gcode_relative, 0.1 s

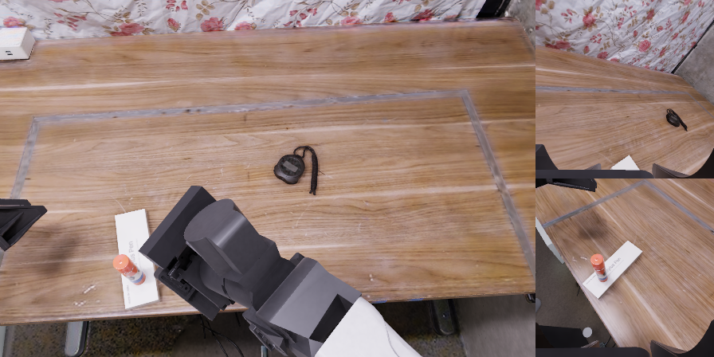R 316 71 196, 45 57 -69, 80 -60 2, 56. L 447 365 169, 78 -59 -21, -46 -77 45, 56. Camera 150 -2 760, 48 -3 -88, -7 -100 0

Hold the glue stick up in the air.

T1 G91 G1 X0.0 Y0.0 Z0.0 A0.0 B0.0 C0.0 S55.3
T2 G91 G1 X0.0 Y0.0 Z0.0 A0.0 B0.0 C0.0 S55.4
